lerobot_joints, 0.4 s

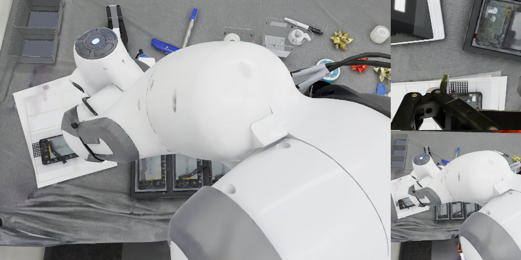R joints 17 24 16 -126 -10 148 -62, 460 311 112, -1 1 -100, -98 -20 1, 86. Camera 154 182 899, 35 -7 -93, -1 -100 7
{"j1.pos": 17.1, "j2.pos": 23.6, "j3.pos": 16.1, "j4.pos": -125.8, "j5.pos": -10.4, "j6.pos": 147.9, "j7.pos": -62.5, "grip.pos": 98}

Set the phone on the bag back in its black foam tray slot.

{"j1.pos": 24.2, "j2.pos": 30.6, "j3.pos": 14.9, "j4.pos": -118.3, "j5.pos": -13.7, "j6.pos": 146.9, "j7.pos": -55.6, "grip.pos": 98}
